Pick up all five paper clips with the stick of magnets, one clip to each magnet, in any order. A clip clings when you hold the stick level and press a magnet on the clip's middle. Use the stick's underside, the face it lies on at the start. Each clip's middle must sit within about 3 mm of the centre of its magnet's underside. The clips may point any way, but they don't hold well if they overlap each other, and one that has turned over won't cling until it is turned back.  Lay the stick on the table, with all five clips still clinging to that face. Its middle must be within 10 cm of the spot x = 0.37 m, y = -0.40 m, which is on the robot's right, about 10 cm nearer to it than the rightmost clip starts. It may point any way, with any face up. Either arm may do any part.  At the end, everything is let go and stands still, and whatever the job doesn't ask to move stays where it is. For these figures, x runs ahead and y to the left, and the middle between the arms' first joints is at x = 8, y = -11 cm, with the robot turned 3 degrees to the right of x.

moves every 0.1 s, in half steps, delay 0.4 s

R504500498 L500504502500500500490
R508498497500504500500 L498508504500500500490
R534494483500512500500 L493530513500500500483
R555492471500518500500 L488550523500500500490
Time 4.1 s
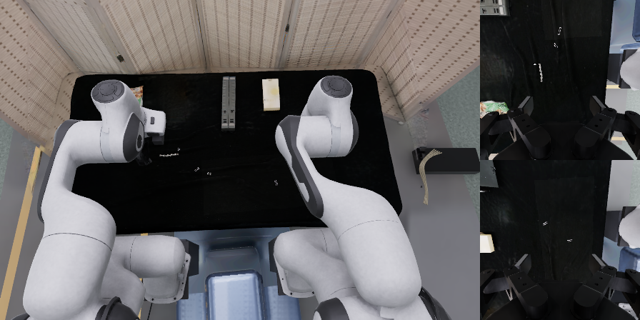C571 R547723341498600499503499400085e554637223 L424721338498600500502500400085e428636220

R589486456500528498500 L480584536500498500483
R603484450500536498500 L478602544500498498490
R618482441500540498500 L475618548500498498482
R620482439500540500500 L475622548500498500490
R620482439500540498500 L477622546500498500482
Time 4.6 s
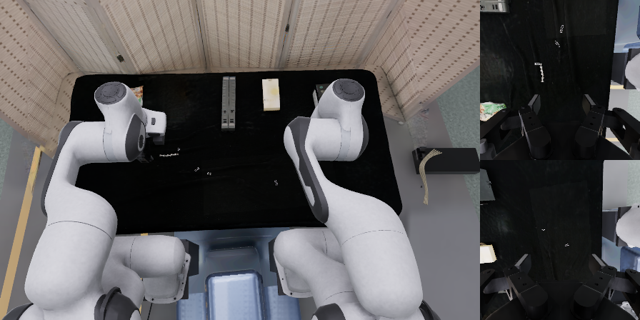C571 R555722338498600499492499400085e552639219 L423728341498600500503500400064e428634226

R620482443498540498500 L480624542502498500489
R616482445498540498500 L480622540502498498490
R612482447498538500500 L482622536
R590486459498530500500 L487598529
R569490469498522500500 L490576523
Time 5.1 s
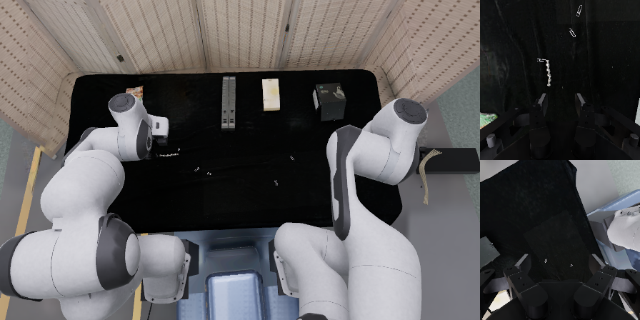C571 R585717323499600501456500410085e543645211 L417758351499600499505499400038e426629255

R536496483498512500500 L495536514
R519498490500506500500 L497516508
R504500498 L500504504
hold
hold
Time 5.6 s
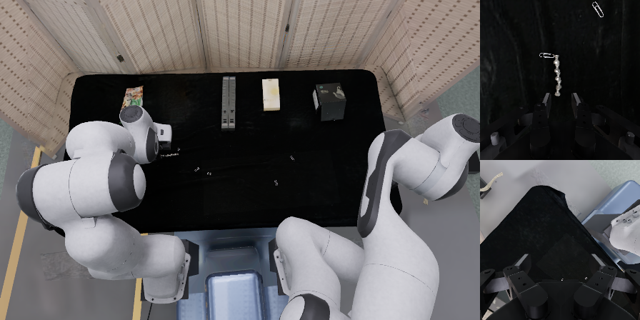C571 R608713312500600500433500426085e537643215 L414784358500600500505500400033e424634284

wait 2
L502514502
L504524504
L504528504
L502516504
L500508502
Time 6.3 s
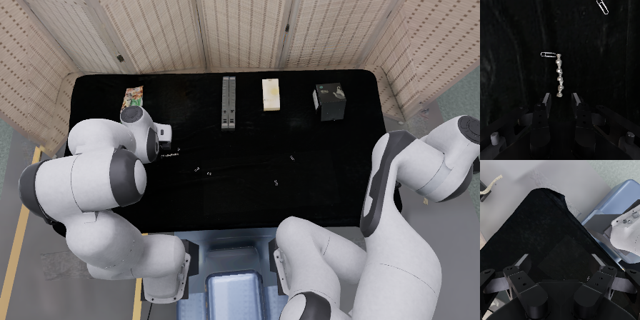C571 R610713311500600500432500427085e537643216 L414785359500600500505500400033e424635287

L500510500
L500516500
L500516502
L500508502
L500504502
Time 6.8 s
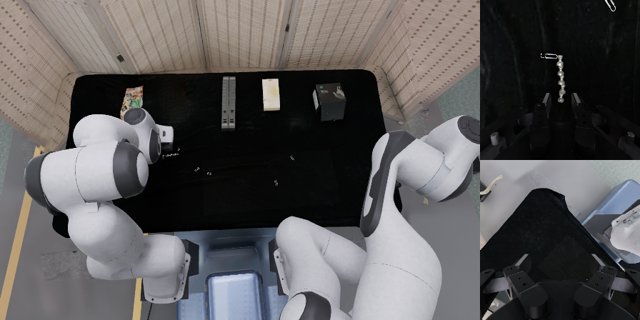C571 R610713312500600500432500427085e537643216 L414790359500600500505500400033e424637291

L500506500
L500506500500500500467
L500504500500500500467
L500500500500500500471
L500500500500500500481
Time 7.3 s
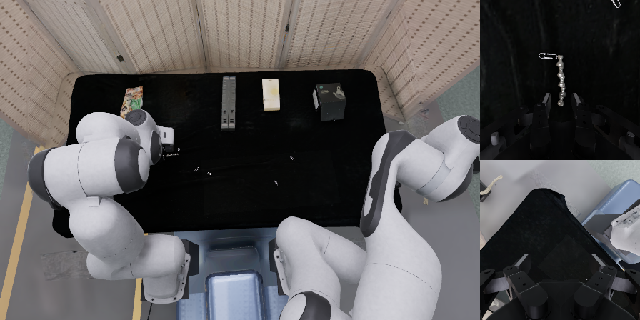C571 R610713312500600500432500427085e537643216 L414792359500600500505500400033e423638294

L500500500500500500490
L500500500500500500490
L500500500500500500490
L500492500
L500482500
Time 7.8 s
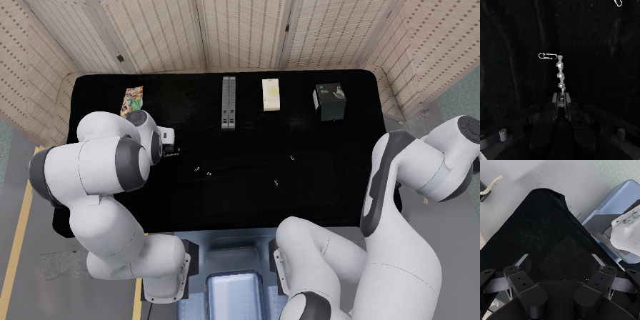C571 R610713312500600500432500427085e537643216 L414793359500600500505500400010e423638294

L506464503
L512454503
L527462509498504500490
L537474512
L544494518500506500490
L546500521500506502490
L539506516500504502490
L531508515500504502490
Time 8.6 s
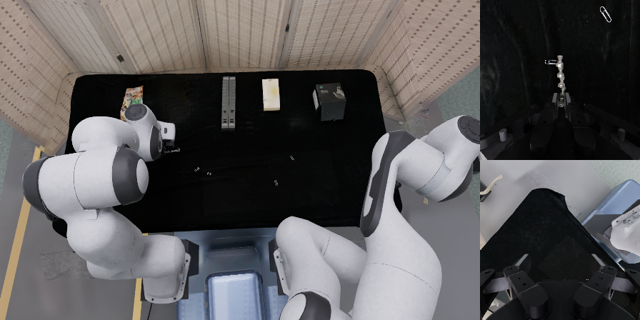C571 R610713312500600500432500427085e537643216 L418785361500600500504500400010e425635288

L515504510
L506504505
hold
hold
hold
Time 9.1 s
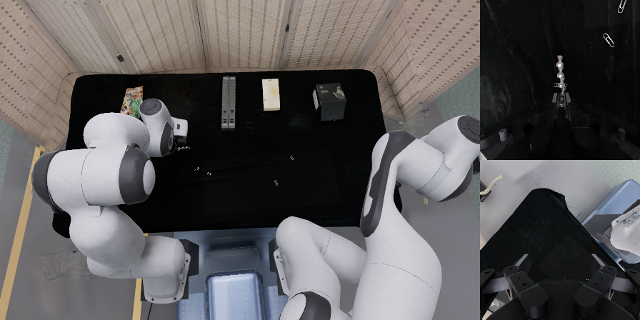C571 R610713312500600500432500427085e537643216 L428785365500600500499500400010e427636290

hold
L508506501
L514512499
L520520500500498500490
L518524500
L510524503
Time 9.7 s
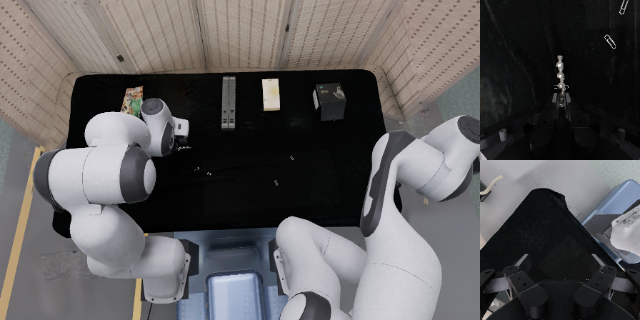C571 R610713312500600500432500427085e537643216 L429786365500600500499500400010e428637291

L502524502
L498516502
L498510500
hold
hold
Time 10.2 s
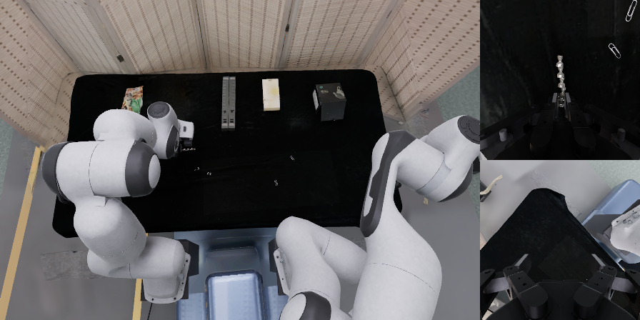C571 R610713312500600500432500427085e537643216 L432791365500600500500500400010e429639295

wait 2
L500492500
L500482500
L507462495500492500490
L511448487500484500490
L527454470500470500490
L538468462498456500490
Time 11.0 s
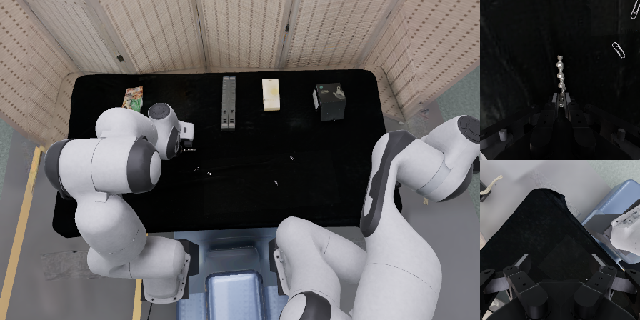C571 R610713312500600500432500427085e537643216 L432792365500600500500500400010e429639296

L551488451498446500490
L557496449500440500490
L558498445502436500490
L556498445502436500490
L555498447500436500490
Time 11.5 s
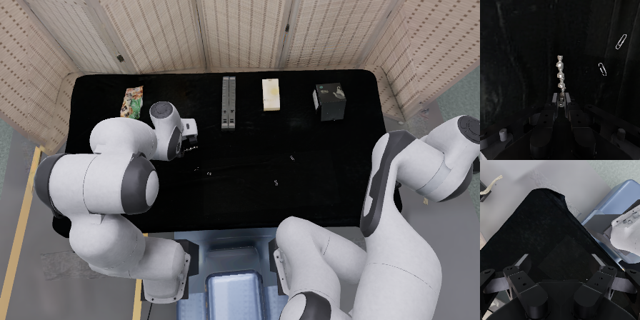C571 R610713312500600500432500427085e537643216 L439783359500600499532499405010e431634285

L557498449500436500490
L555506451500440500490
L553510451502442500490
L540514460502452500490
L533514469502464500490
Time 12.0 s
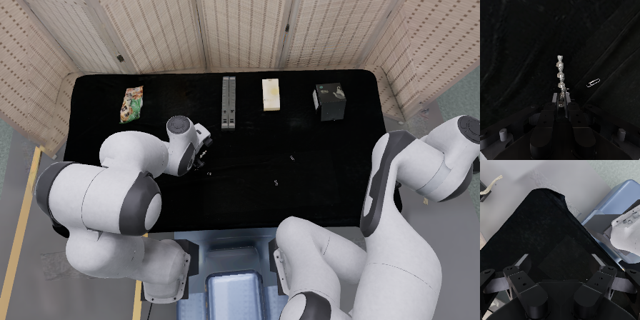C571 R610713312500600500432500427085e537643216 L452783347500600499576500436010e433632278

L518512484500480500490
L509508493500492500490
L502504498
hold
hold
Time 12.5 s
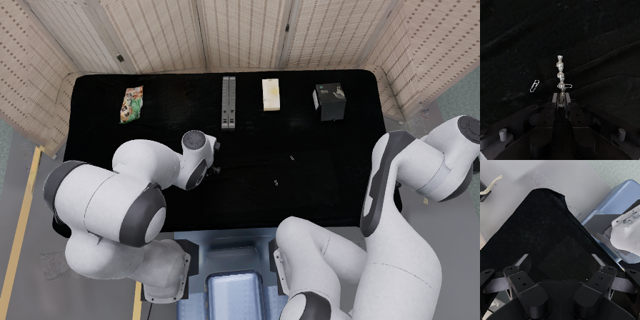C571 R610713312500600500432500427085e537643216 L463786337500600500596500474010e436632277

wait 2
L502510500
L504520502
L504528502
L504528502
L500516502
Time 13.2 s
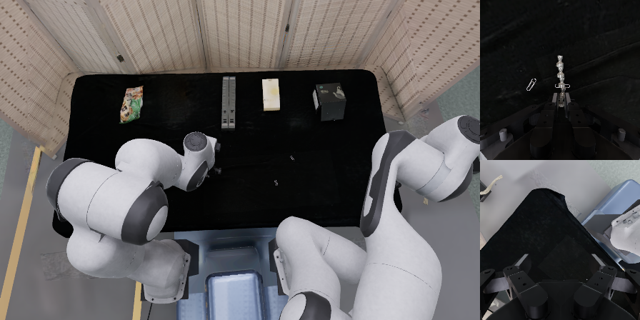C571 R610713312500600500432500427085e537643216 L464787336500600500597500476010e437632278

L500510502
hold
hold
hold
hold
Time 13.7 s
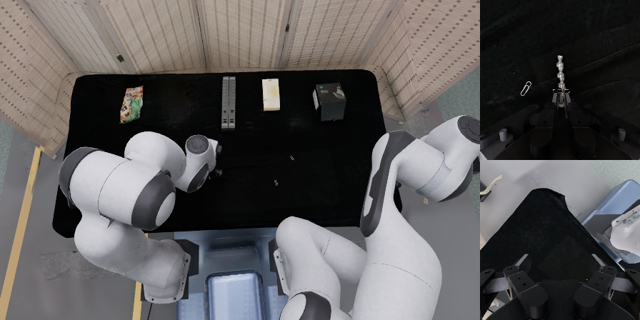C571 R610713312500600500432500427085e537643216 L464792337500600500597500476010e439635284

L500494500
L500486500
L496472500500490500490
L494460499500482500490
L488466497498464500490
L484476498498448500490
L480490500500436500490
L478496502500428500490
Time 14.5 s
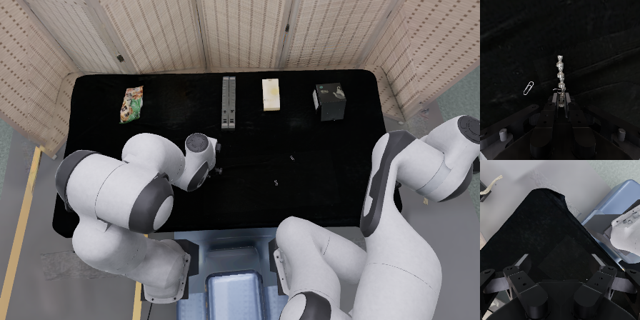C571 R610713312500600500432500427085e537643216 L464789337500600500598500480010e438634282

L476500500500428500490
L478502502500430500490
L484504500502444500490
L488504499500458500490
L492504499500476500490
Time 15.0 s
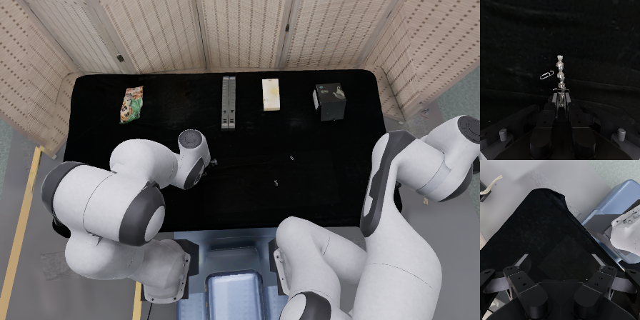C571 R610713312500600500432500427085e537643216 L458786338500600499591501541010e435632277

L496502502500490500490
hold
hold
hold
hold
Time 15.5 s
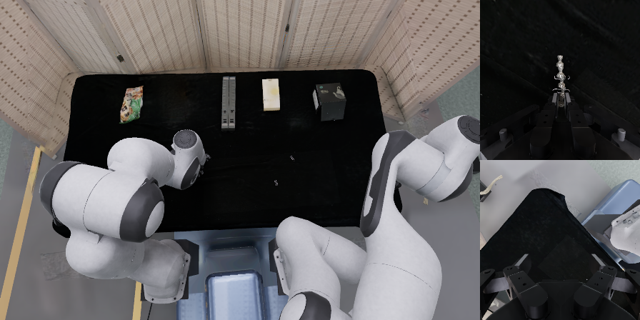C571 R610713312500600500432500427085e537643216 L456787338500600500573501568010e435632277

L500510500
L502522502
L502530502
L502528502
L502516500
L502508500
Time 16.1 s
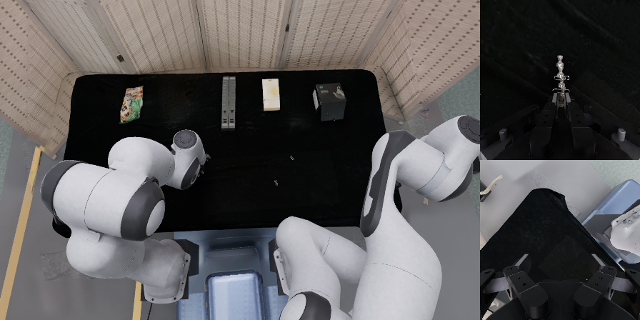C571 R610713312500600500432500427085e537643216 L456788338500600500573500569010e435632279

hold
hold
hold
hold
hold
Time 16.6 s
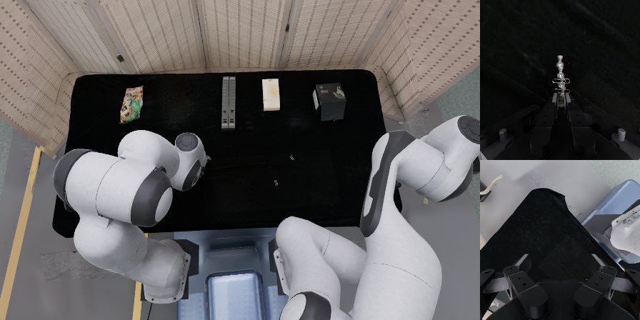C571 R610713312500600500432500427085e537643216 L456793339500600500573500569010e438634284

L500492498
L500482498
L508462497500508500490
L518448496500516500490
L541456490500532500490
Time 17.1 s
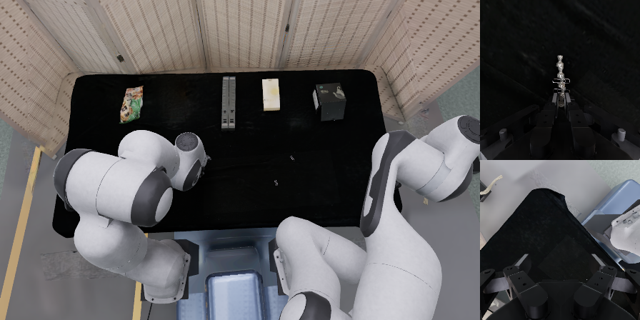C571 R610713312500600500432500427085e537643216 L456793339500600500573500569010e437634284

L556468485500548500490
L574488483500560500490
L580494486500566500490
L586500486500570500490
L584502486498570500490
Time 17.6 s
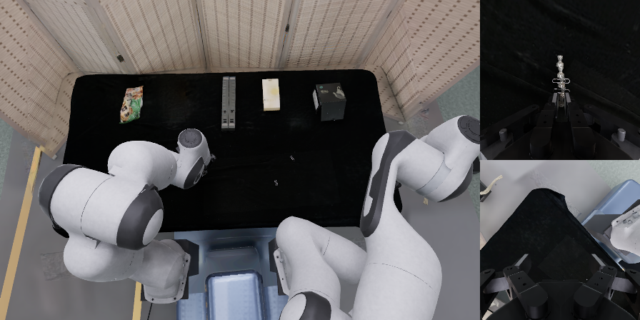C571 R610713312500600500432500427085e537643216 L462784338500600500584500554010e435631275

L584500486500570500490
L584498488500570500490
L584498486500570502490
L584500486500570502490
L583498490500570500490
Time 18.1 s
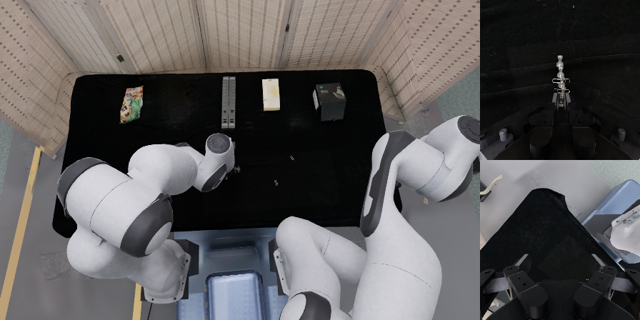C571 R610713312500600500432500427085e537643216 L484783333500600500600500493010e441632275

L582500488500570500490
L578506487500568502490
L579512490500564502490
L563516492500550500490
L547516497500540500490
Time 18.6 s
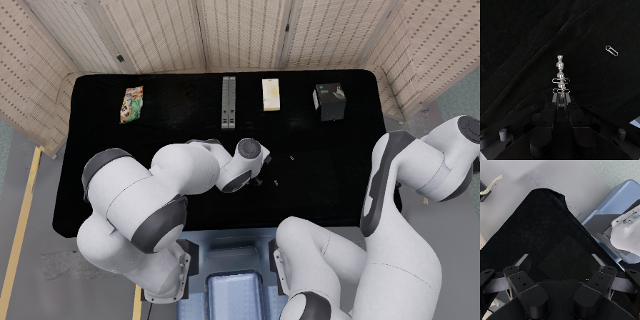C571 R610713312500600500432500427085e537643216 L506783329500600500574500433010e448635279

L520510500502524500490
L512506501502510500490
hold
hold
L498498504
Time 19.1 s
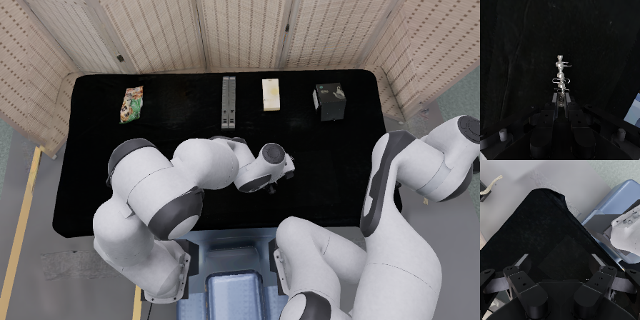C571 R610713312500600500432500427085e537643216 L522786326500600499535499406010e455639286

L498498504
hold
hold
hold
hold
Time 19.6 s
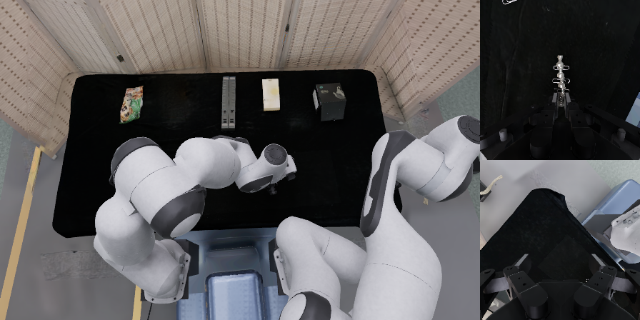C571 R610713312500600500432500427085e537643216 L523787326500600500532500405010e456640286

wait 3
L502510498500498500490
L504522498
L504530500
L504530502
L504518504
L504510502
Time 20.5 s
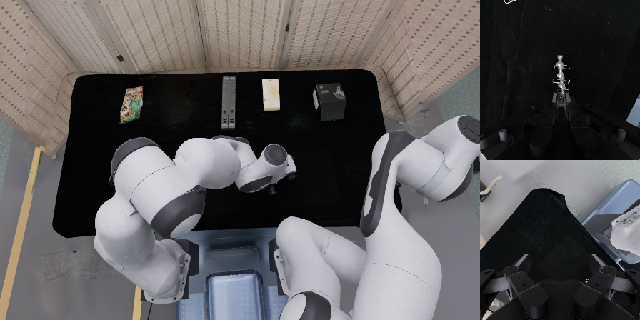C571 R610713312500600500432500427085e537643216 L523788326500600500533500406010e456640287

L504506500
L502504502
hold
hold
hold
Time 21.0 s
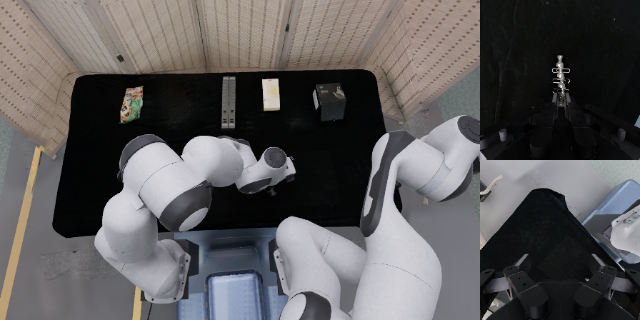C571 R610713312500600500432500427085e537643216 L523792326500600500533500406010e458643289

hold
L502492500
L502482500
L507464509500494500490
L512450517498492502490
L528456539498486502490
L543468552498480500490
L554494566500476500490
L554512568498474500490
L548518559498478500490
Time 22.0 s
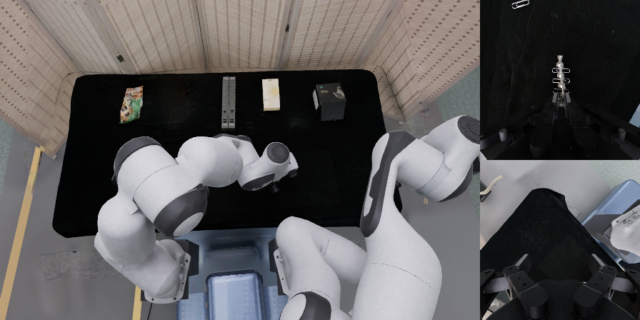C571 R610713312500600500432500427085e537643216 L526786329500600500538500407010e457642288

L540516548500484500490
L522508526500490502490
L513504509
hold
hold
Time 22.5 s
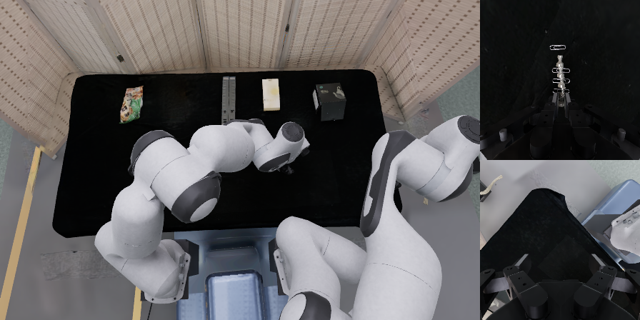C571 R610713312500600500432500427085e537643216 L538786345500600500556500417010e463648295

hold
hold
hold
L502508498
L504520498500498500490
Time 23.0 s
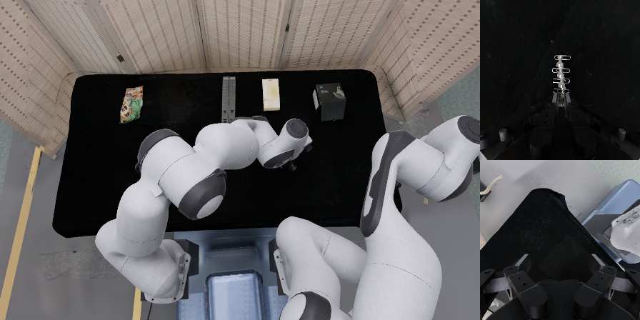C571 R610713312500600500432500427085e537643216 L540787347499600500558500419010e465651297

L504530498
L504530502
L502518502
L502508504
L502504502
L500504502
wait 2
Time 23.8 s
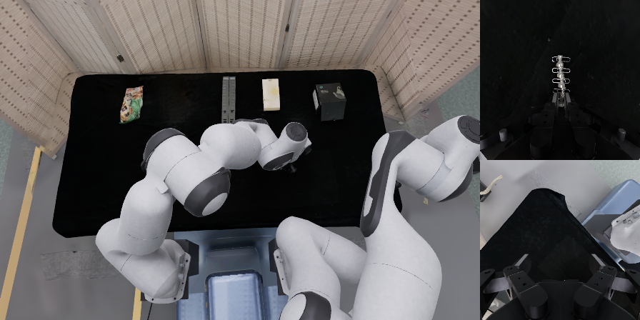C571 R610713312500600500432500427085e537643216 L540792347500600500559500419010e467653298

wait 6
L500494498
L500484498
L505466490
L510450481
L518456462
L523474448
L528502444
L529514447
L522522464
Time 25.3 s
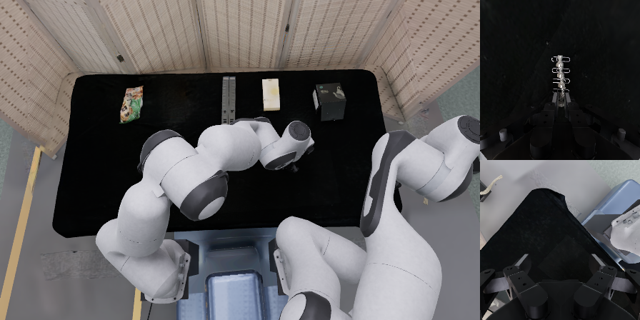C571 R610713312500600500432500427085e537643216 L542786345499600500559501419010e466651296

L514526475
L505524492
L502520498
L502512502
L502506502
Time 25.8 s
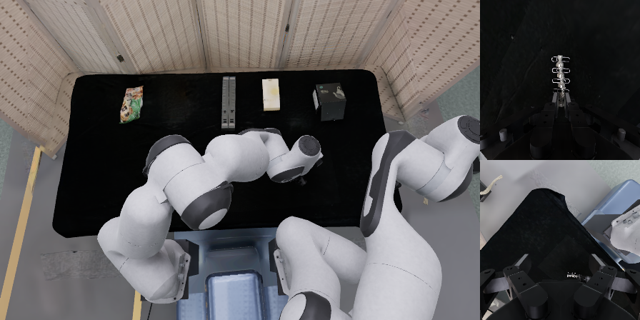C571 R610713312500600500432500427085e537643216 L548789333499600500559500419010e469651292

hold
hold
hold
hold
L500500500500500500514
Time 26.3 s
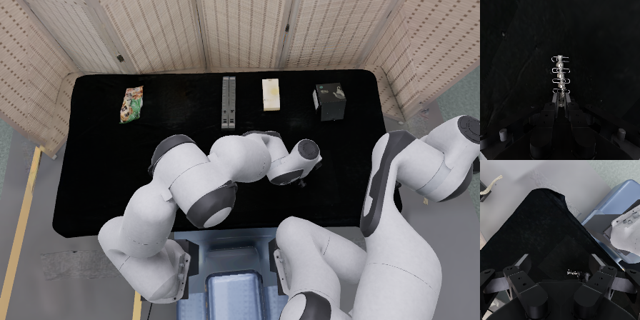C571 R610713312500600500432500427085e537643216 L549793332499600500559500419010e471653293

L500500500500500500511
L500494500500500500532
L502486500500500498523
L500466500500500500538
L498454498498500500531
L496436496498500500539
L496432496498500500530
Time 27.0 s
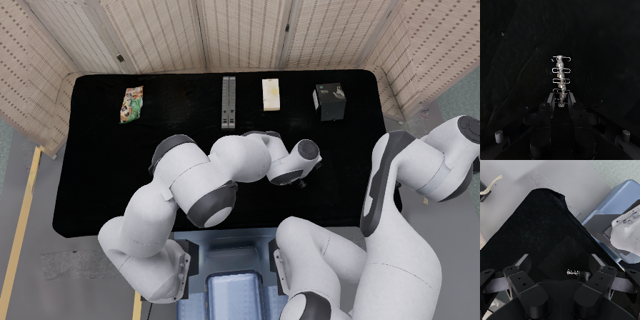C571 R610713312500600500432500427085e537643216 L549793332500600500559500419025e471652293

L494436495498500500530
L498444496498500500521
L496462496498500500512
L496476496
L499488494
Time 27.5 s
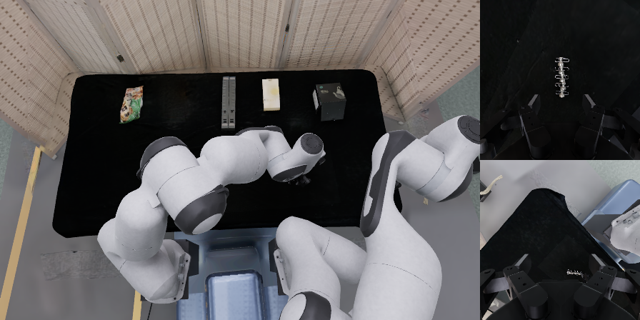C571 R610713312500600500432500427085e537643216 L549780333500600500559500420069e466647289

L496494496
L496496498
L496496498
L498494498
L498494496
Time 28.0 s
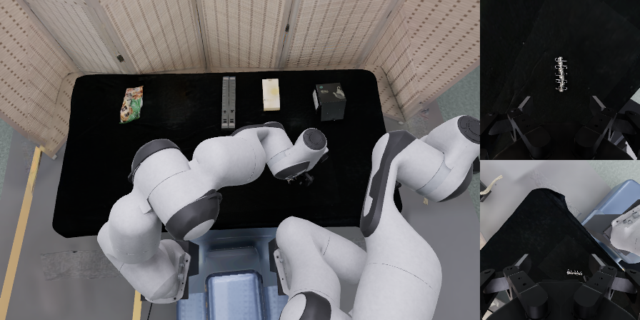C571 R610713312500600500432500427085e537643216 L549773333500600500559500420085e463644286

L498496496
hold
hold
hold
hold
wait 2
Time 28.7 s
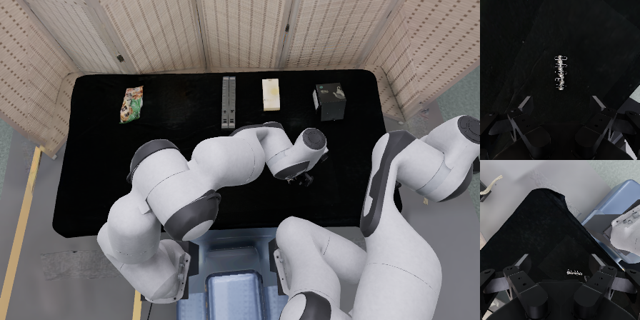C571 R610713312500600500432500427085e537643216 L549773332500600499559500420085e463643286

hold
hold
hold
hold
hold
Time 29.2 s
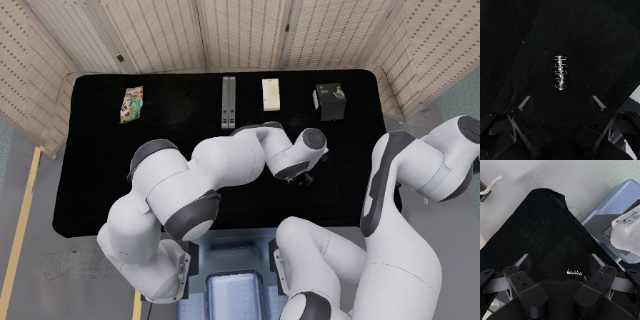C571 R610713312500600500432500427085e537643216 L549773332500600499559500420085e463643286

hold
hold
hold
hold
hold
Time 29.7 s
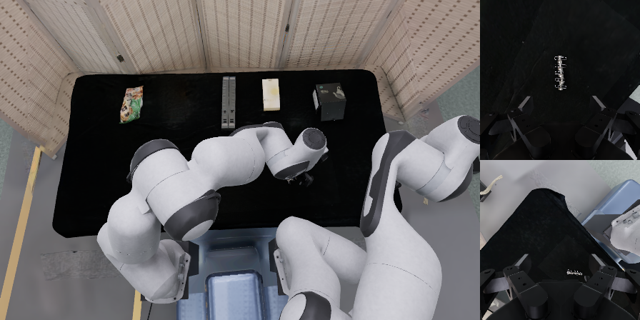C571 R610713312500600500432500427085e537643216 L549773332500600499559500420085e463643286

done
